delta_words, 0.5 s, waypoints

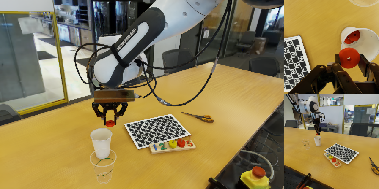R -114 428 638, -4 100 3, -98 -3 -22, 37. Camera 593, 2 42 91, 100 -4 0

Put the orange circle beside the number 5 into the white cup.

R left 38 down 52 near 11 tipnear 2 cw 1 tipright 2 close 37
